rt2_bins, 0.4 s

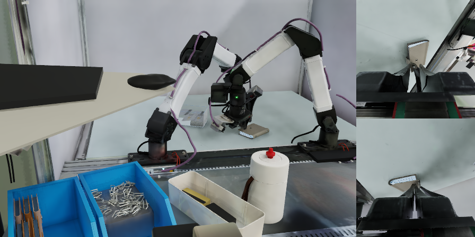R 182 -52 31, 29 -14 -95, 85 49 19, 0. L 219 -81 49, -37 -45 -82, -69 -46 56, 24. Camera -1033 393 534, 93 -14 -35, -15 -99 0

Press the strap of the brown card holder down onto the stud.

0 128 128 128 128 128 128 255 135 132 126 131 125 128 181
